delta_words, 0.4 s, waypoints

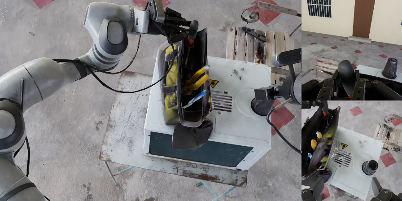R 335 823 402, -12 89 44, 97 2 24, 88. L 135 922 678, 95 30 8, 11 -8 -99, 32. Camera 1438, 0 91 41, 100 0 0

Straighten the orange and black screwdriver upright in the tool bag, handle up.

R right 0 L left 5 up 3 away 5 tipaway 1 tipright 3 close 32
